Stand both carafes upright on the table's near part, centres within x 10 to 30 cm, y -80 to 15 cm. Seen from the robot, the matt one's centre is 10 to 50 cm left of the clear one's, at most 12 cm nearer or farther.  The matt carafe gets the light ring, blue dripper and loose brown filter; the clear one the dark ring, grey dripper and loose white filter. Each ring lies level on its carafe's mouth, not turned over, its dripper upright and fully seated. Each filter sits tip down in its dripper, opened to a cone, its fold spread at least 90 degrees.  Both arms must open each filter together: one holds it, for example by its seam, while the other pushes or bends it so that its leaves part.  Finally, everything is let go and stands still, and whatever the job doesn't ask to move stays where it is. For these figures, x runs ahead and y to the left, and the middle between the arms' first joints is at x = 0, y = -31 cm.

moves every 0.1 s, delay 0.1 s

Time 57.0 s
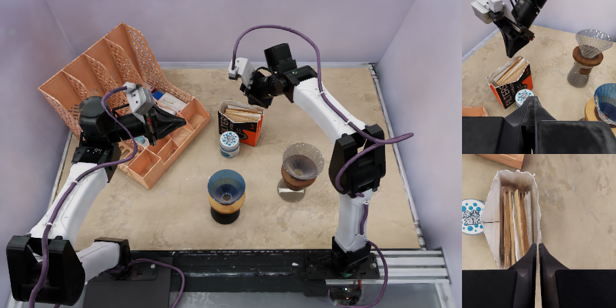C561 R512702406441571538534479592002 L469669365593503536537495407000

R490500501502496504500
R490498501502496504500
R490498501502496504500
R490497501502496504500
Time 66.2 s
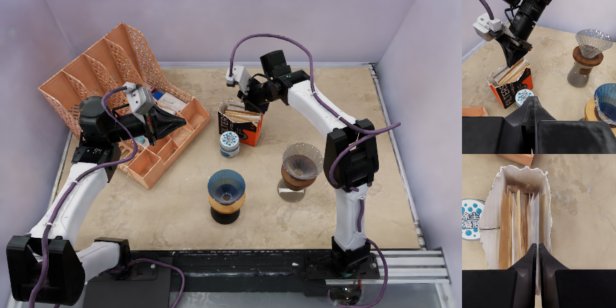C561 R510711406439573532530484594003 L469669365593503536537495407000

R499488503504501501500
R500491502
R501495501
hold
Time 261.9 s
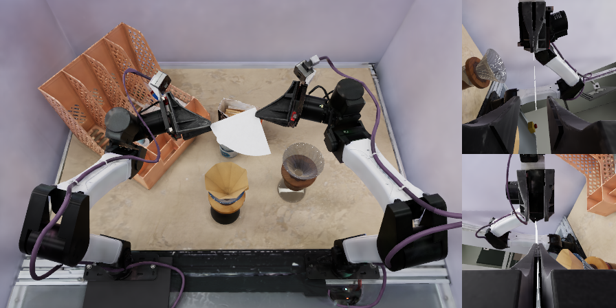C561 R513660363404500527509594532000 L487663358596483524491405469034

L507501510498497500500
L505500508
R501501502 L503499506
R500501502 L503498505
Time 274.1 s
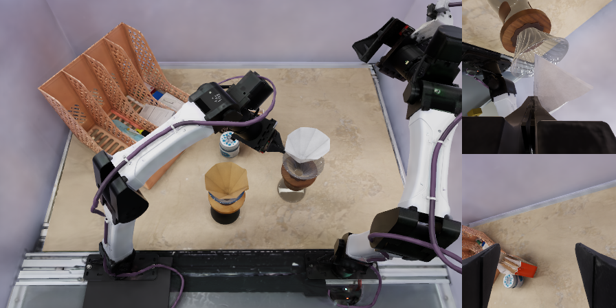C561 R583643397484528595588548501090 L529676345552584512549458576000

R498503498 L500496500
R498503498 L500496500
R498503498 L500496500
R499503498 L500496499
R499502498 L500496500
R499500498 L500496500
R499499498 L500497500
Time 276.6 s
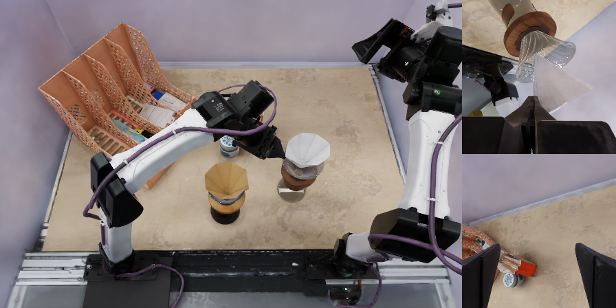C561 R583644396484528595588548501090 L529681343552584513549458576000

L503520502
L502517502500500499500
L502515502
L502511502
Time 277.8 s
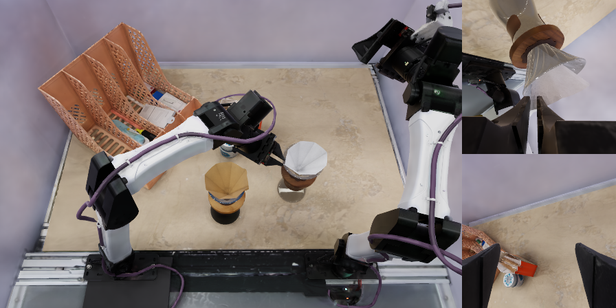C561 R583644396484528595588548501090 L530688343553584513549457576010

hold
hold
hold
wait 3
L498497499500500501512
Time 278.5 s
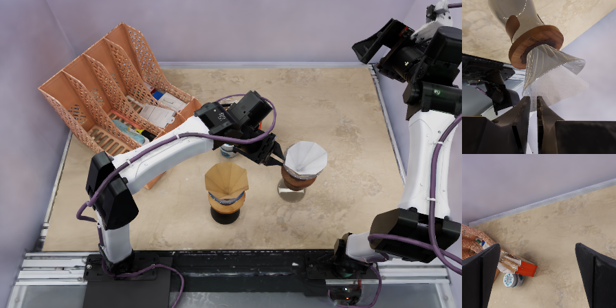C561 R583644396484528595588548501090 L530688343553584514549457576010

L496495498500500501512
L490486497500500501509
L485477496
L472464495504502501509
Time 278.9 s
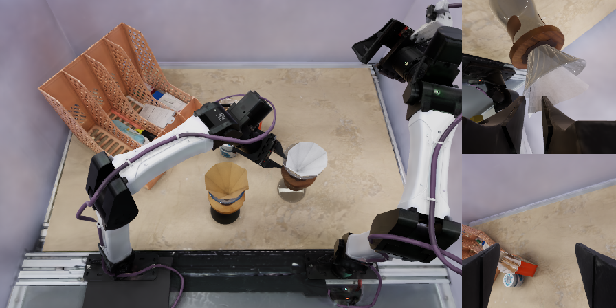C561 R583644396484528595588548501090 L529688343552584513549458576021

L462453496509503500509
L443450499517507501507
L429452500523509503500
L418462500528512506500
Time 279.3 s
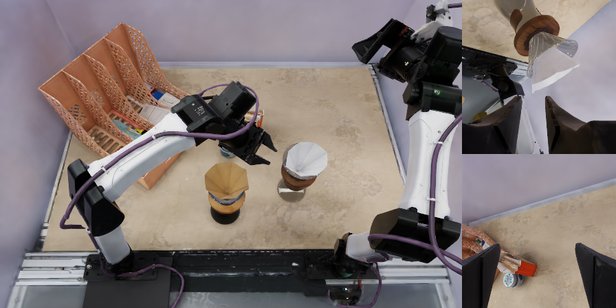C561 R583644396484528595588548501090 L519675342555581519549450572030

L412477499529513510500
L413487498529515511500
L417489497528516511500
L420488496529518510500
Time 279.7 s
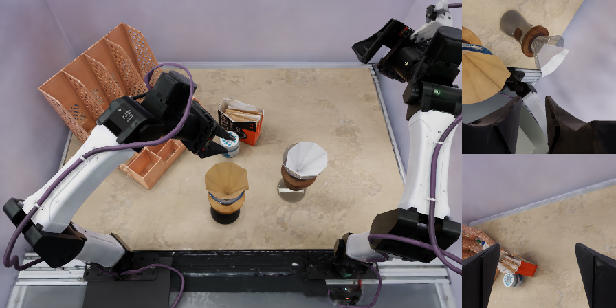C561 R583644396484528595588548501090 L492662342557573538554433551030

L422485493529520509500
L431487493527520509500
L441489494524519509500
L454495497520517510500
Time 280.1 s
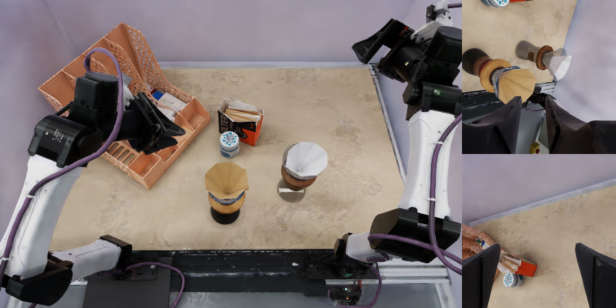C561 R583644396484528595588548501090 L465654343556562555560424525030

L462499502516515511500
L479501501511513509500
L492500499507511506500
L502498498504510503500
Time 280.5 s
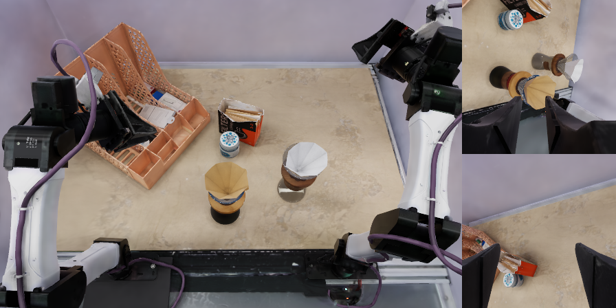C561 R583644396484528595588548501090 L452654344554559560567427511030

L503498499502507501500
L503498500502505501500
L503498501501504501500
L502498501501503501500
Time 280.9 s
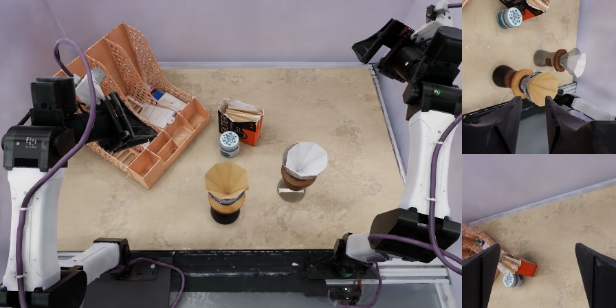C561 R583644396484528595588548501090 L453654344556558559569428505030

L501498502
hold
hold
hold
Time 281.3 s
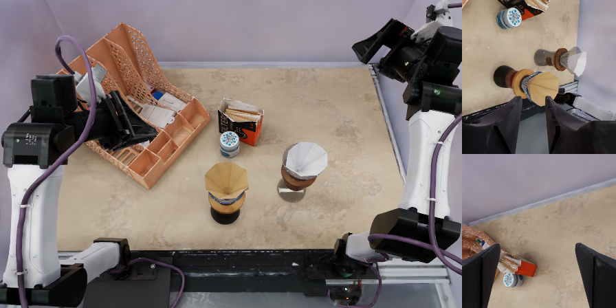C561 R583644396484528595588548501090 L453653344557558558569428504030

hold
hold
hold
hold
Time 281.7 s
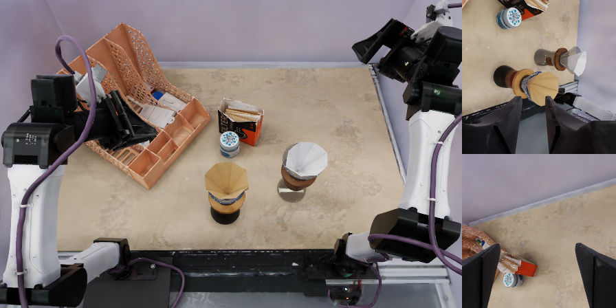C561 R583644396484528595588548501090 L453653344557558558569428503030

hold
hold
hold
hold
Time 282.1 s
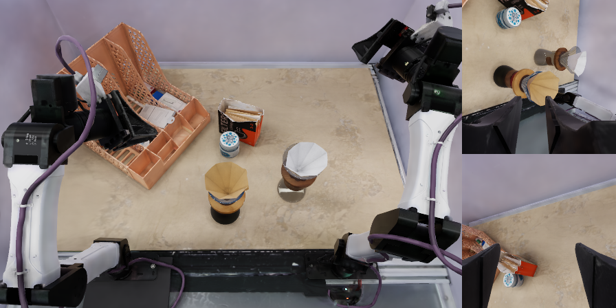C561 R583644396484528595588548501090 L453653344557558558569428503030

hold
hold
hold
hold
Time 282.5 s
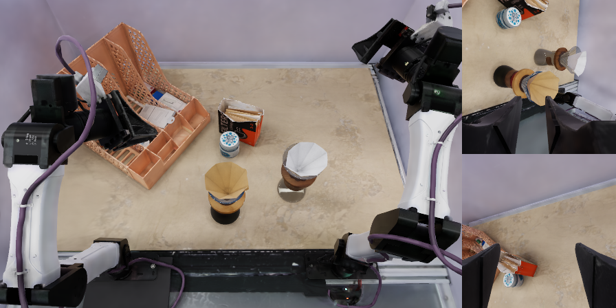C561 R583644396484528595588548501090 L453653344557558558569428503030

done
